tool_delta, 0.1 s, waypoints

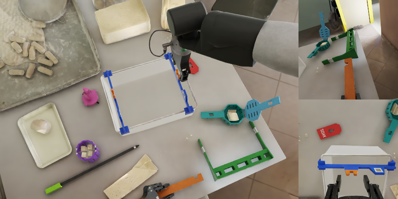R 88 803 374, 0 100 0, 29 -1 -96, 47. L 55 943 33, 78 43 46, 39 26 -89, 24. Camera 968, 0 94 33, 100 0 0

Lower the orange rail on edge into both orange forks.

R493504500499495505477 L509497496500500500476
